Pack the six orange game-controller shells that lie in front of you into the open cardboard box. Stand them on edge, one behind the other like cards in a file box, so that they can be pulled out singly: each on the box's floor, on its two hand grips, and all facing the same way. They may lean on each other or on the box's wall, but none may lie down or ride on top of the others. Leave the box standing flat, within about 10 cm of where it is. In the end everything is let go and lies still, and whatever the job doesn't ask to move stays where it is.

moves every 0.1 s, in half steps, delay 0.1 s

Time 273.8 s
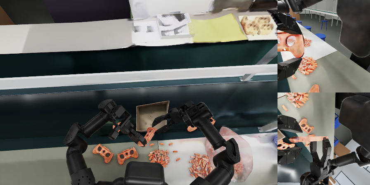C562 R527756323420545460440443556044e616734278 L511760301566553447452584524068e417746299

R489508493
R489508493
R489510493e501490504
R493508496e501490504
hold
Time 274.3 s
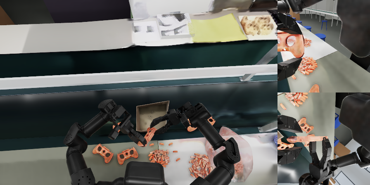C562 R524757322421545460439443556044e616734278 L511760301566553447452584524068e417746299

hold
hold
hold
R500500500500500500460
R499500498500500500460
R499500498500500500465
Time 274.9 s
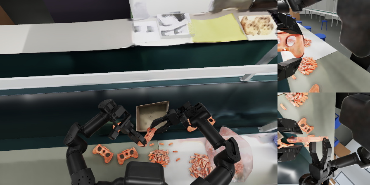C562 R524757322421545460439443556018e616733278 L511760301566553447452584524068e417746299

R499500498501500502482
R500500500501498502482
R500500500500500500482
hold
hold
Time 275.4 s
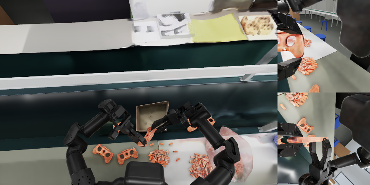C562 R524757322420545460440443556018e616733278 L511760301566553447452584524068e417746299

hold
hold
L499500502500500500530
L499500502500500500530
R515516502499504498490 L477490515503502503526
